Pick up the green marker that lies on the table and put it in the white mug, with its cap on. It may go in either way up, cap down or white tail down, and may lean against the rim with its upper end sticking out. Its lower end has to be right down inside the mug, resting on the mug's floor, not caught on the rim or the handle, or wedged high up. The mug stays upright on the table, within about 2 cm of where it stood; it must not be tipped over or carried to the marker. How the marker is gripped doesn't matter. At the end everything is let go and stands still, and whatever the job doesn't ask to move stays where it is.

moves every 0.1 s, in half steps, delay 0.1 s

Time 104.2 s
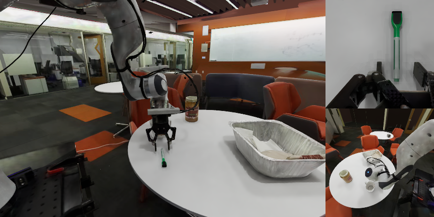C518 R499602404504589454401499490055e452455366

R501516497
R501512497
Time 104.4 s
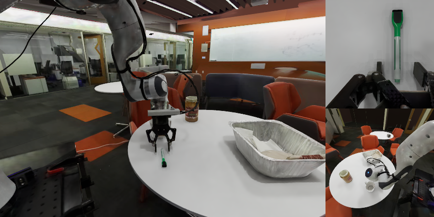C518 R499604404504589454401499490055e453456367

R500506500
hold
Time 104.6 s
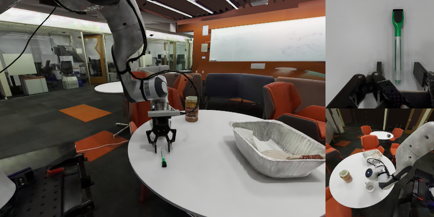C518 R499604403504589454401499490055e453456367

hold
hold
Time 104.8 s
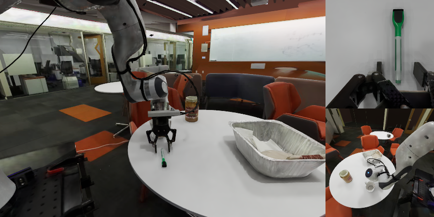C518 R499604403504589454401499490055e453456367

hold
hold
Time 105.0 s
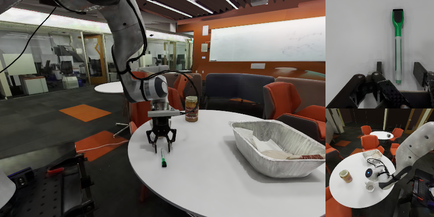C518 R499604403504589454400500491055e453456367

hold
hold
